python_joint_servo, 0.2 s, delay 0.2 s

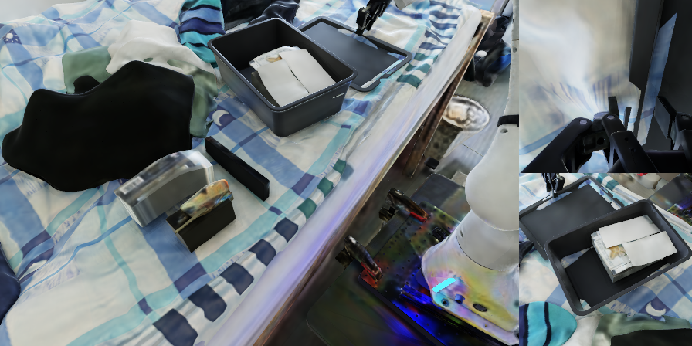R joints -26 34 -17 -89 25 132 -54, 590 -459 38, 25 0 -97, 3 100 0, 40. Camera 76 495 563, 48 -43 -76, -70 -71 -3
arm.servo_j([-0.455, 0.592, -0.300, -1.558, 0.434, 2.303, -0.944])
arm.gripper.move(0.040)

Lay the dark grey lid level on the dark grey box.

arm.servo_j([-0.458, 0.603, -0.292, -1.580, 0.449, 2.336, -0.961])
